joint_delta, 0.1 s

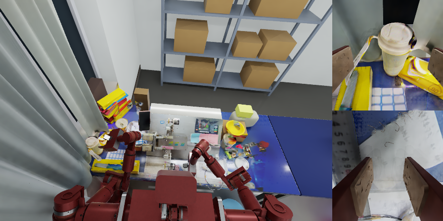R joints 144 -87 -132 -83 41 120 -36, 344 -148 39, 1 1 -100, 100 -6 1, 28. L joints 42 104 94 83 76 -110 126, 440 450 217, 9 86 -50, 99 -10 1, 74. Camera -66 37 1179, 64 0 -77, 4 -100 3

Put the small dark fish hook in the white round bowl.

R500487490522492483499492
